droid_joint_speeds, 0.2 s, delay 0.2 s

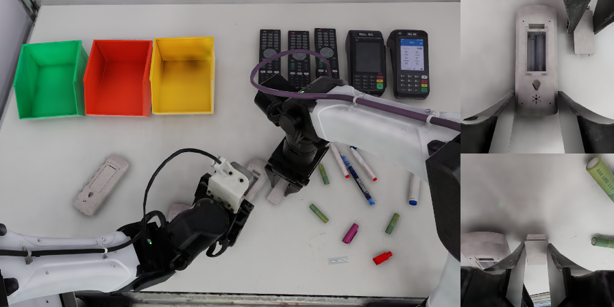R joints 38 112 75 -53 0 73, 248 -70 20, 0 0 -100, -57 -82 0, 24. L joints -63 88 24 27 -23 -16, 203 32 21, 68 -47 -56, -57 -82 -1, 49. Camera 1 3 703, 42 4 -91, 2 -100 -4

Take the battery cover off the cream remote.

[0.01, 0.05, 0.05, -0.06, 0.01, 0.01, 0.58, 0.00, 0.00, 0.00, 0.00, 0.00, 0.00, 0.66]
